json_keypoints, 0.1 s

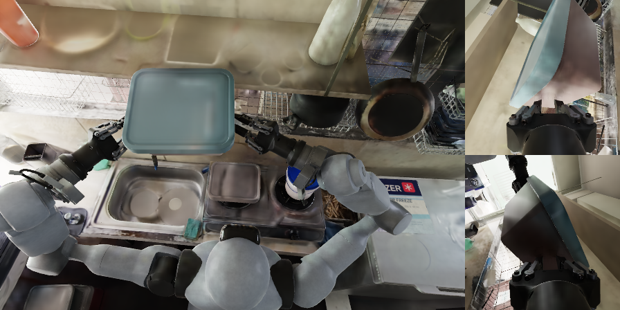R 325 43 808, 44 90 6, 25 -19 95, 26. L 302 277 806, 84 -54 -5, -21 -24 -95, 25. Camera -81 17 1282, 53 3 -85, 8 -100 2
{"right": {"points": [272.0, -64.9, 800.6, 319.1, 47.0, 786.3, 330.7, 38.1, 830.4]}, "left": {"points": [200.7, 341.7, 812.3, 296.8, 271.5, 784.9, 306.4, 282.5, 827.9]}}

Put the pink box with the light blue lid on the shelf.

{"right": {"points": [281.6, -30.9, 850.6, 327.1, 81.6, 836.3, 337.5, 73.6, 880.2]}, "left": {"points": [213.4, 362.3, 864.1, 307.2, 289.2, 836.3, 316.9, 299.3, 879.8]}}
